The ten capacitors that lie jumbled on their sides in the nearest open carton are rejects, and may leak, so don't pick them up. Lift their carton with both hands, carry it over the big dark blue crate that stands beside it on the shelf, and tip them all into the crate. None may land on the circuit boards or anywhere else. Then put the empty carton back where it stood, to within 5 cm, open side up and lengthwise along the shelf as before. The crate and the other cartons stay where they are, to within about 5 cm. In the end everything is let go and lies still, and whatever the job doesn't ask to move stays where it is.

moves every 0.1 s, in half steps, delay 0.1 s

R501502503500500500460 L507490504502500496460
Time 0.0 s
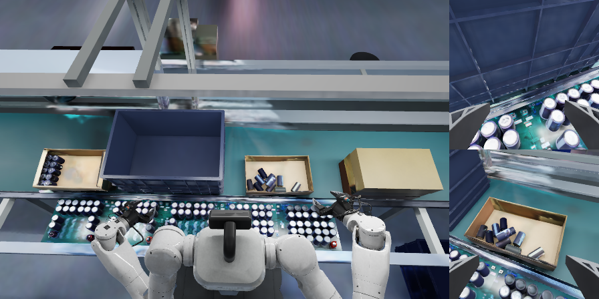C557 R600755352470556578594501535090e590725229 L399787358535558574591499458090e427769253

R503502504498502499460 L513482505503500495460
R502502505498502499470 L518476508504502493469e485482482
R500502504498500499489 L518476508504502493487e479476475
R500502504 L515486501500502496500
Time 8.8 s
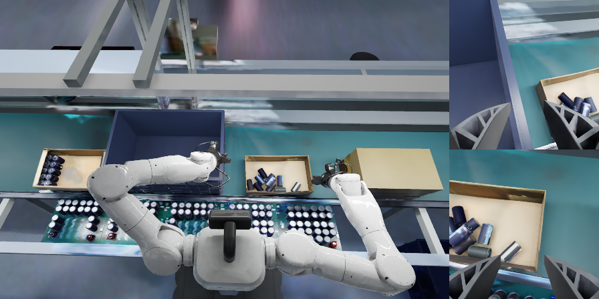C557 R609776385489580558599504513046e619710271 L492746404527572564595490471046e409663330

R503510511 L530504500494496506500e526508532
R504512509498502499500 L532504499495498504500e520516534
R504512509 L532506499494498503500
R504510509496502498500 L528506499495498504500
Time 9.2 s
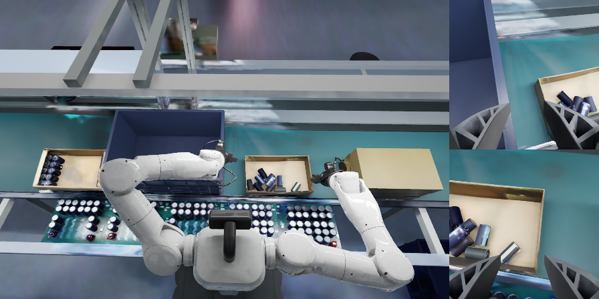C557 R609777387490581558599503513046e619711273 L497746404523575562596492474046e414664335

R507510508 L529506502495498504500
R504510509497502501500 L527512501495498504500e520524534
R505512507 L529512502495498504500e516532538
R504512509496502498500 L530516498492498502500
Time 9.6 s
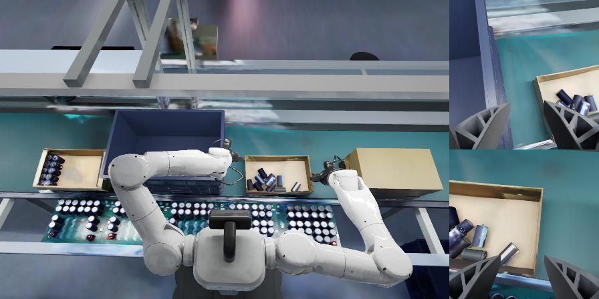C557 R610779389491582557599503512046e620711276 L502747404519577561597495476046e420665340

R506512510 L530514498494498503500
R503510511 L530512500495498504500
R505512507497502501500 L530512500495496504500e522536535
R505512507 L527510501496496503500e512544536
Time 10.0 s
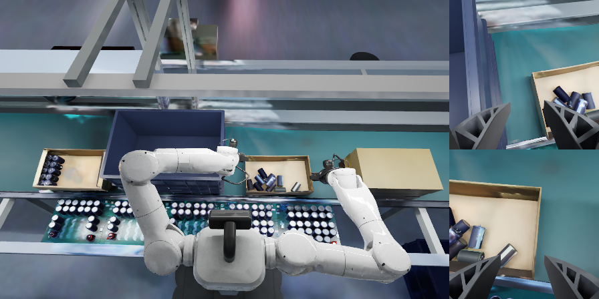C557 R611781391492583555599503511046e620711279 L507749405516580558597497478046e426668345

R505512507498502499500 L527522497493498501500
R505512507496502498500 L523524499495498502500
R504512509 L523522499495498502500
R504512509498502499500 L522522501495498502500e521536525
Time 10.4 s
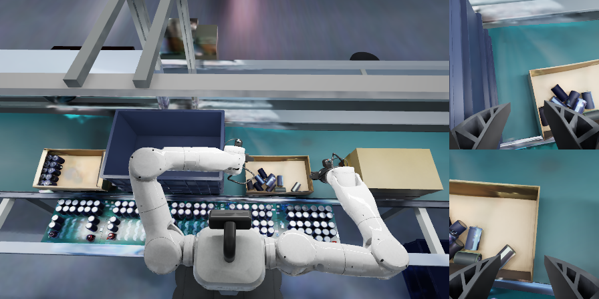C557 R611783393493584554600502510046e620712282 L512753405514582556598497480046e430673350

R505512507498504499500 L522522501495496504500e520540527
R504512509 L524526497494496503500
R504512509497502501500 L526524498
R503510506 L520520502495498502500
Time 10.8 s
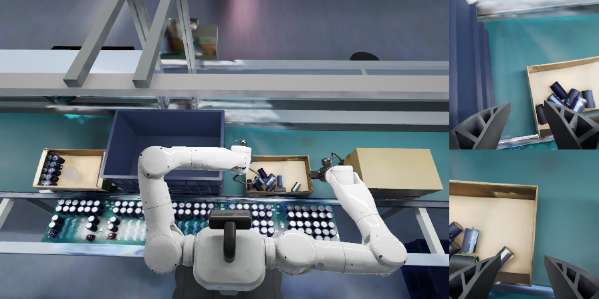C557 R612785395494584554600502508046e620712284 L516757405510584553598499482046e435679354

R503510506 L513522501e516528516
R505512507498502499500 L511526501496496503500e512532516
R504514509 L510532499495496502500
R504514509496502498500 L512530500
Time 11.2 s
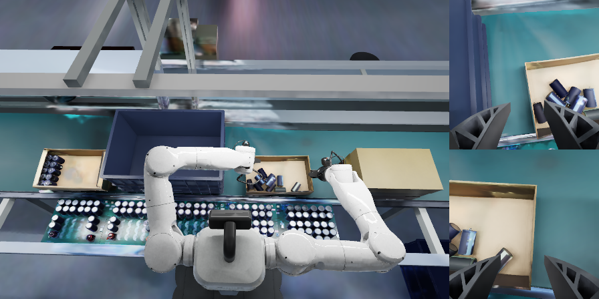C557 R612787397494585553600502507046e620713287 L519762405508586551599500485046e439684357

R505512507 L511530501497498501500
R504512509 L511532501495496502500
R505514507498502499500 L511530501495496502500
R503512506 L509526500
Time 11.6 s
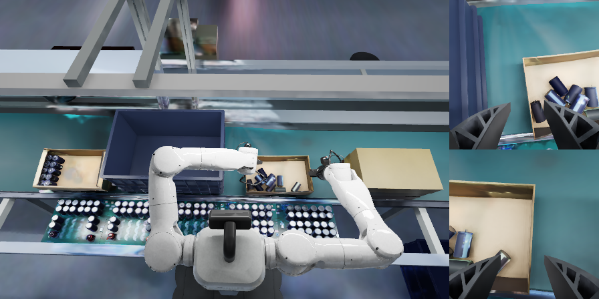C557 R613789399496586551600501506046e620714290 L521768405506587549599501487046e443687358

R503510506497502501500 L504528500497496501500
R505512507 L502530501
R505514507498502499500 L502532501497498501500
R503514506 L502532501496498500500
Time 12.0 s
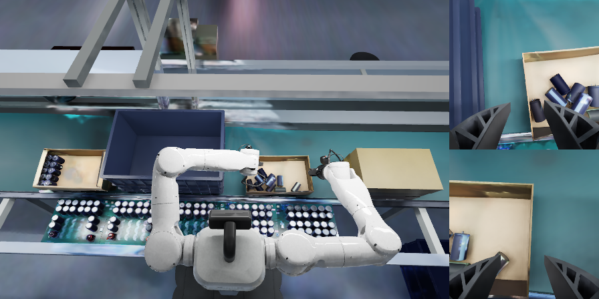C557 R614791400496586551600502505046e620714292 L522773405505588547599501488046e445689359

R502512508498502499500 L503530504496496500500
R505512507 L501530503
R505514507498502499500 L502532501497496501500
R503514506 L502530501
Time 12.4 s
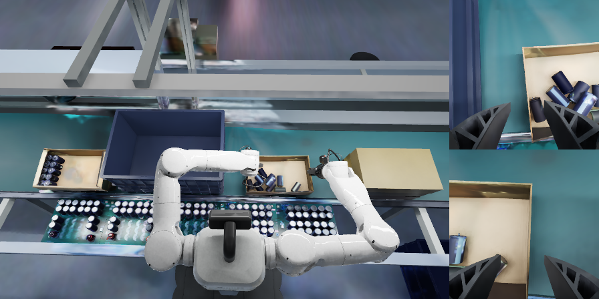C557 R614793402497587550600501504046e620715295 L522778406504589545600501491046e447692360

R502512505498502499500 L502528501497498501500
R503514506 L502530501497498501500
R503514506498502499500 L502532501497496501500
R504514505 L502532501
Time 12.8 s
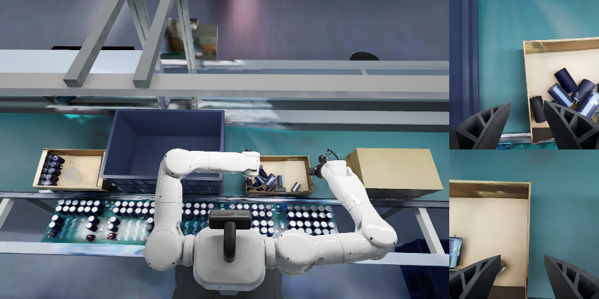C557 R614795403498587549600500503046e619715297 L522785406502590543600501493046e449696361

R503514506498502499500 L502532501496498498500
R503516506 L501532503496496500500
R503514506497502501500 L499530502
R504514505 L501528498
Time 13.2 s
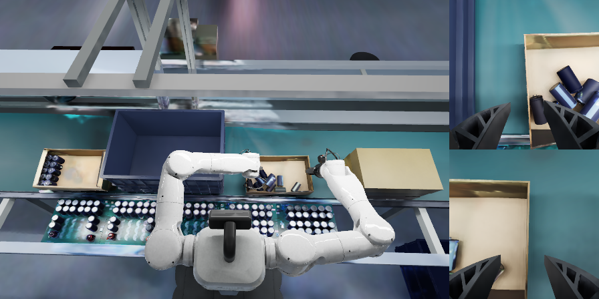C557 R615798405499588548600500502046e619716299 L523791406501591542600501495046e451700361

R501512503 L502526501498498499500
R500512500 L501524503
R502512501498502499500 L501522503498498499500
R502512501 L500520500
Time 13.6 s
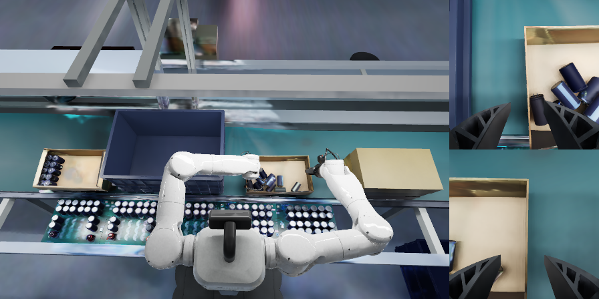C557 R615799405499588548600500501046e619716301 L523795407501591541600500496046e452702362

R502510501 L500518500498498499500
R504508502 L502516501e510500499
R502508501 L501514503e512498500
R500508500 L499510502500498500500
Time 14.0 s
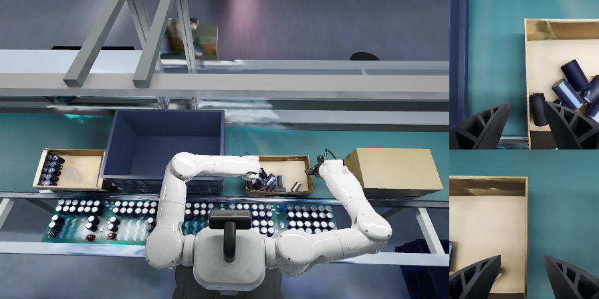C557 R615801406500588547600500501046e618717302 L523799406501592540600500497046e453704362

R502508501 L499510502
R502508501498502499500 L502512501
R502506501 L502512501
R503506499 L500508500498498499500
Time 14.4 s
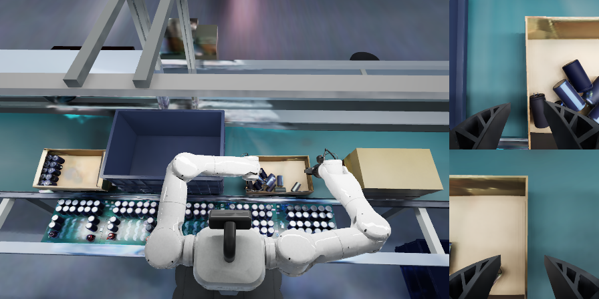C557 R615802406500588547600500500046e618717303 L523801407501592539600500498046e454704362

R503506499 L500508500
R501506498 L500508500
R500506500 L502508501
R503506499 L501508503
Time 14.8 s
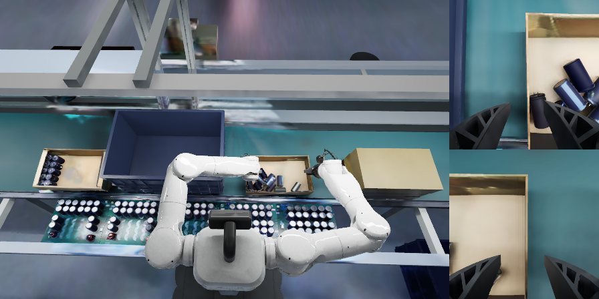C557 R615802406500588547600500500046e618717303 L523802407501592539600499498046e454705362

R503506499 L500508500
R502506501 L500510500
R502506501 L500510500500498500500
R502506501 L499508502
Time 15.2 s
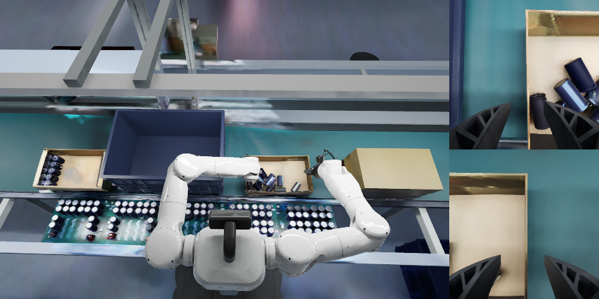C557 R615803407500588547600500500046e618718304 L523803407501592539600499499046e454706362

R503506499 L502508501
R501504498 L500506500
hold
Le505492498
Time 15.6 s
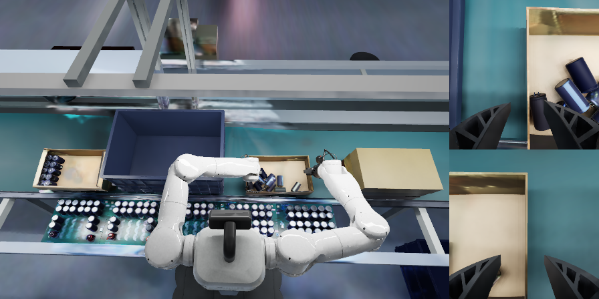C557 R615804407500588547600500500046e618718304 L523805407501592539600500499046e455707362

Le505492498
hold
hold
hold
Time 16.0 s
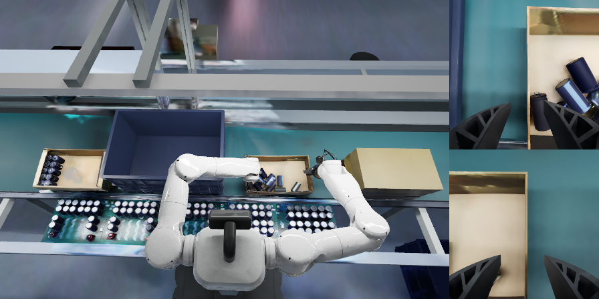C557 R615804407500588547600500500046e618718304 L523805407501592539600500499046e456706361

R500512504 L501512503
R501522507 L502522505
R501528507 L502528505
R502528508500502500500 L502530505500502500500
R500528509 L501530503
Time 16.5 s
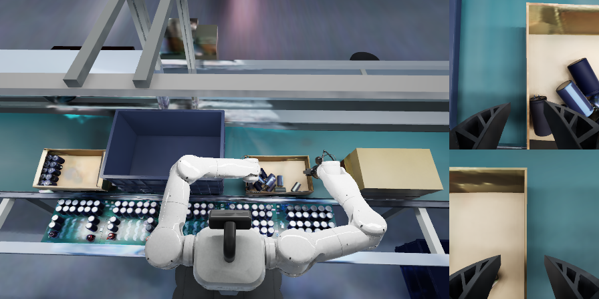C557 R615808408500588547600500500046e617719306 L523808408501592539600499499046e457708361

R500526509 L498528504
R501522507502500501500 L501524503502502501500
R501514503 L501514503
R502514501 L500514500
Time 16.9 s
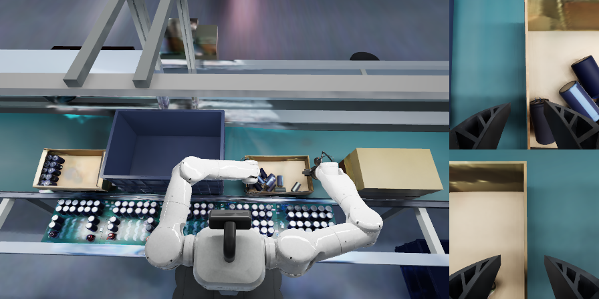C557 R616813409500588548600500499046e616721309 L524813409501592540600500498046e459710361

R499514506 L501516503
R499516506 L501516503
R500514504 L500514504
R501514503 L500514504
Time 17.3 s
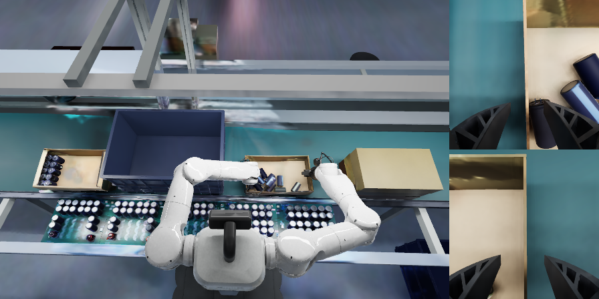C557 R615815410500588548600500499046e615722310 L524816409501592540600500498046e461711361

R500512504 L499514502
R500510504501500498500 L500512500
R500510504 L501510503502500501500
R499510502 L501508503
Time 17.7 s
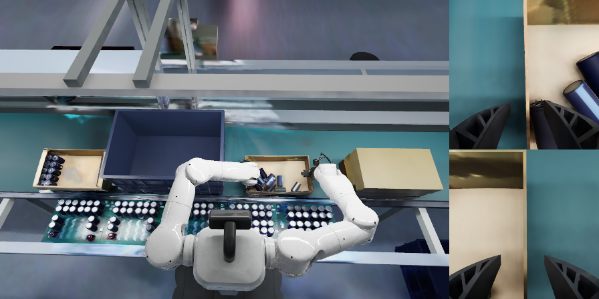C557 R616818411501588548600499499046e615723312 L524819410501591540600500498046e463711360

R501508503 L499508502
R501506503 L499508502
R501508503 L501508503
R499508502 L501508503
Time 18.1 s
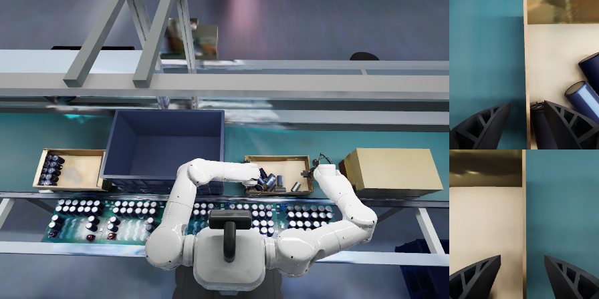C557 R616819412501588548600499499046e614723312 L524820410501591541600500498046e464711360

R499508502 L499508502
R499506502 L499508502
R499506502 L502508501
R501508503502500501500 L501506503500502500500
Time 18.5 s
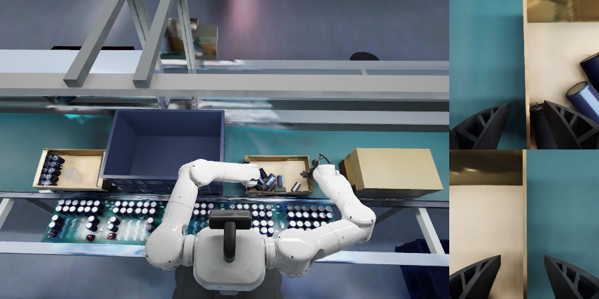C557 R616821412501588548600499499046e614724313 L524821411501591541600500498046e466711359

R500508504 L501506503
R501508503 L499508502
R499504502 L500506500
hold
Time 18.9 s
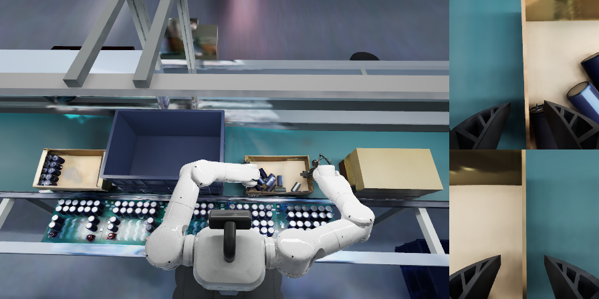C557 R616822412501587549600500499046e614725314 L524823411501591541600500497046e467711359

hold
hold
hold
R500500500500500500460 L500500500500500500460
R500500500500500500460 L500500500500500500460
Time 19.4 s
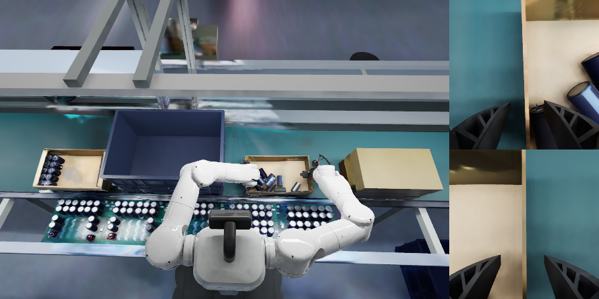C557 R616822412501587549600500499039e613725314 L524823411501591541600500497039e467711359

R500500500500500500470 L500500500500500500469
R500500500500500500490 L500500500500500500488
hold
hold
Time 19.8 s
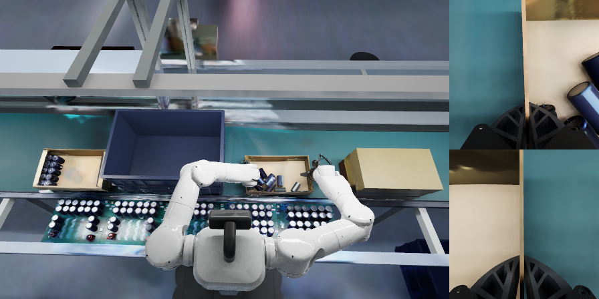C557 R616822412501587549600499499003e614724312 L524823411501591541600500497003e467710359

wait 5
R497476496503502499498 L499476502503502499498
R496452491504504500498 L500454504505504498498
R498412487509508500498 L502412513510508499498
R500384484513510501498 L502384517514510499498e446442507
R500372484516510500498 L503372520514512499498e438444505
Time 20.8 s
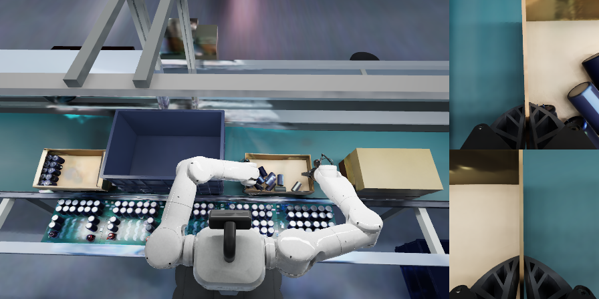C557 R615812409503586551600500495003e617720306 L523812411503590544600501493003e463703360

R498372483514510499498 L503376515512510495498
R496374482515510497498 L502374517513510498498
R496372482517512498498 L504372518514512499498
R495372484515510497498 L503372515515512497498e448454490
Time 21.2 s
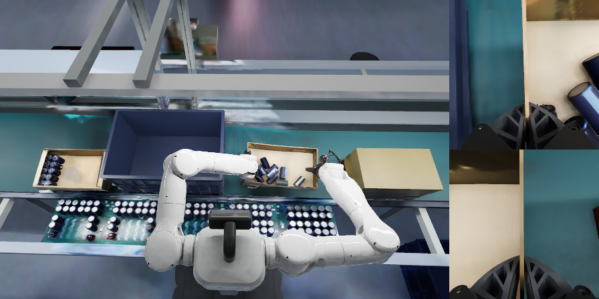C557 R615788403508581557599499486003e620714292 L523789414507586551599501485003e453691359

R494372485515508497498 L501372514514510496498e441466491
R489372487515508497498 L498374512512508495498
R484372487515508497498 L494374511514508496498
R472374494515506497498 L480374507514506496498
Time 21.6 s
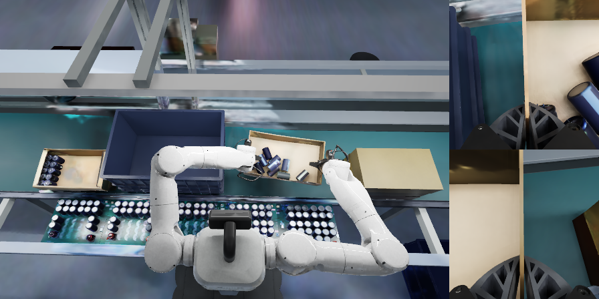C557 R613764399514576563598499479003e620712283 L522765416512582557598501478003e443682356

R461376497515502497498 L469376506514504496498e435464473
R447382505515498497498 L451382503514500496498e427470471
R436388513514496496498 L439392499512498495498
R419406524513490498498 L420406492511492497498
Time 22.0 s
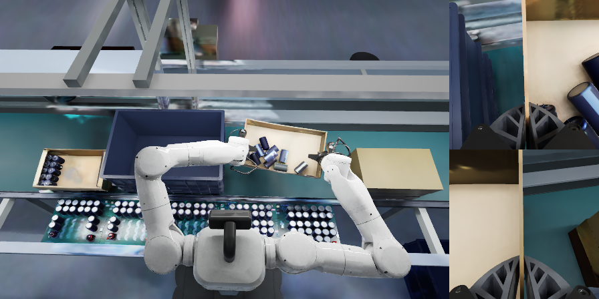C557 R605742398517571568597499477003e620711282 L514743416514577563597501477003e431675351

R409418532513486498498 L407418490511488497498
R443452521507490499498 L445452493505494498498
R478476511 L485476499
R498492504 L504492497
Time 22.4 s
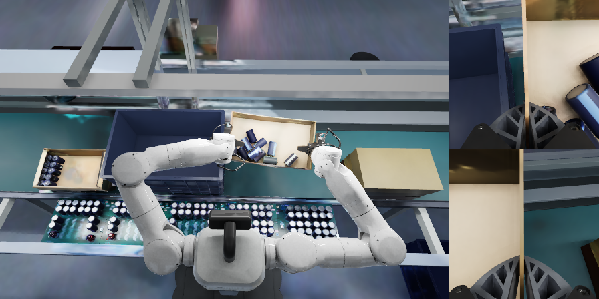C557 R592730402512568572599500483003e620711291 L500732415511574567598501482003e419670344

R498492504 L505492498
R498492504 L505492498
R498492504 L505492498
R498492504 L505492498
R498492504 L505492498
R489488508 L493490496501498498498
R477486513503496499498 L482488495
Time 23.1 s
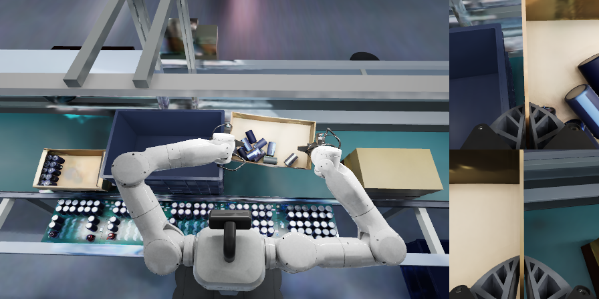C557 R591730402512568572599500483003e620710291 L499731415511574566598501482003e419670344

R472484514503494499498 L475486495504496497498
R472484514503494499498 L476486494503496499498
R472484514504494500498 L476484494503496499498
R470486513504494500498 L475484495503496499498
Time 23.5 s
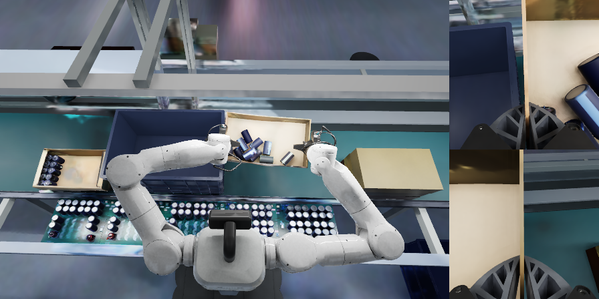C557 R586729404510568573599499487003e620710295 L494730414509574567599501486003e415670342

R469486515 L475486495503496499498
R470484513503496499498 L475486495503496499498
R481486510 L487488495
R481488510502496501498 L487490495503498499498
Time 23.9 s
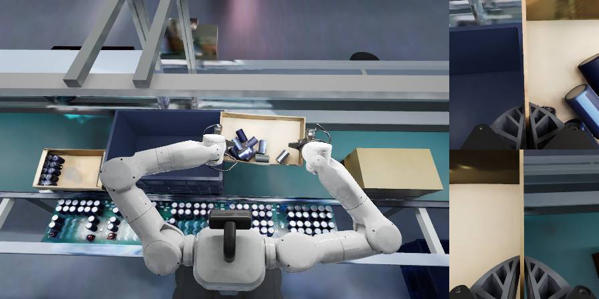C557 R581728406509567574599499489003e619710299 L489729413507573568599501489003e411671339

R474490513502494501498 L481490494501496498498
R469490515502494501498 L476490494
R469490515502494501498 L477490496503496499498
R472490514503494499498 L478490495503496499498
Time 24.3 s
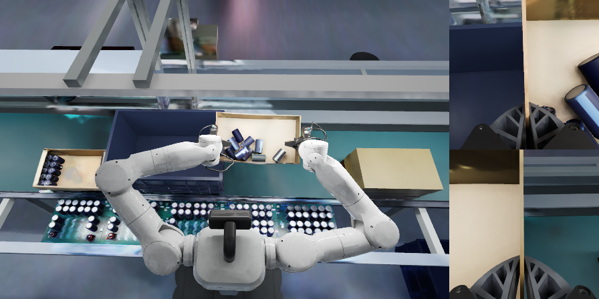C557 R577727408506567574600499493003e618709303 L484729412505573568600501492003e408671337

R472492514504494500498 L478490495503496499498
R469492515504494502498 L476490494503496499498
R469492515502494501498 L475492495503496499498
R478492511 L486492497
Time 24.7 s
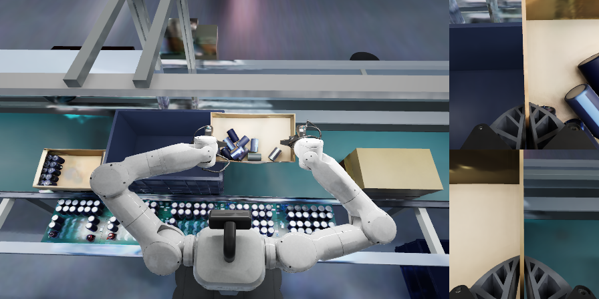C557 R571727410503566575600499497003e617709306 L478728411502573568600501496003e405672335

R479492509 L488490498503498499498
R475492512502496501498 L481490497503496499498
R469492515502494501498e493486517 L477490496
R469492515502494501498e493484517 L476490498503496499498
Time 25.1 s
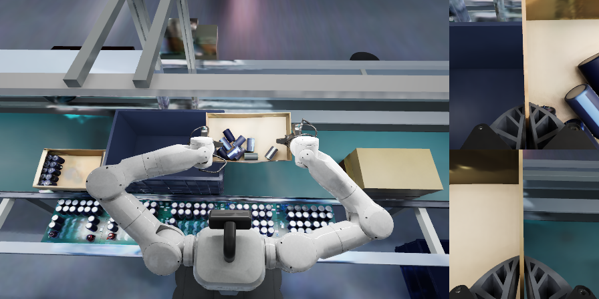C557 R566726413501567575600500499003e616708311 L473728410500573568600501499003e402673333

R469490515503494499498 L478490499
R470492513504494500498 L479490497504496500498
R469492515504494502498 L477490496
R469492515 L477490496503496499498
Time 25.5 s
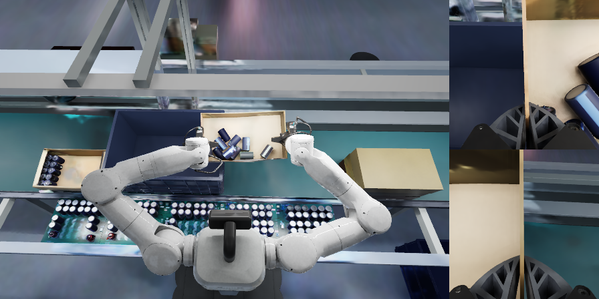C557 R561726415498566575600499503003e615707314 L468727410498572569600501502003e398674330

R478492511 L485492499
R479492509503496499498 L488492498
R475492512 L483490498503498499498
R470492513504496500498 L478490499e487498482
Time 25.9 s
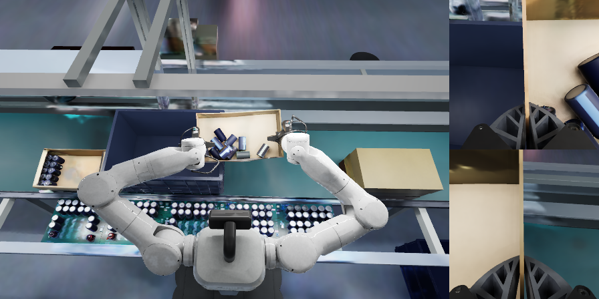C557 R556726417497566575600499505003e613706317 L464727409496572569600501505003e396675328

R470492513504496502498 L478490499504498500498
R469492515502494501498 L478490499504496500498
R469492515502494501498 L478490499
R469492515e489484517 L478490499504498500498
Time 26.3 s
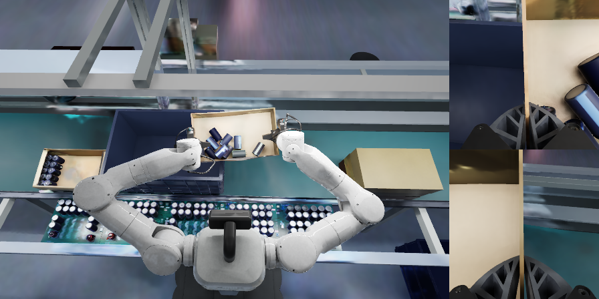C557 R551725419494565576600499508003e611705321 L458727409494572570600501507003e393676325

R470492513504496500498e490484515 L478490499504496500498
R481490510 L489490499
R479490509502496501498 L488490500
R473490512504496502498 L481490501504498500498
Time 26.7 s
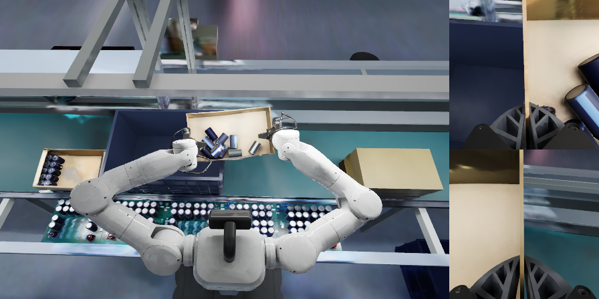C557 R547725421493564576599499510003e609704324 L455726409492571570600501510003e391677323

R469490515504496500498 L477490501
R469492515 L478490499504498500498
R470490513504496500498 L479490500e491498479
R470490513504496502498 L479490500504498500498e491496479
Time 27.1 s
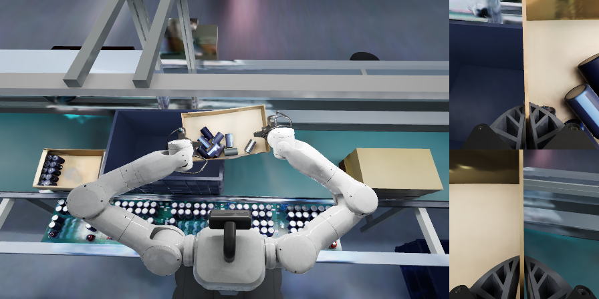C557 R541724423491563577599499512003e607703327 L450726409491570571599501512003e389679321

R469490515504496502498 L478488499
R469492515504496502498 L478488502504498500498
R479492509 L488492500
R479492509503496499498 L488492500504498500498
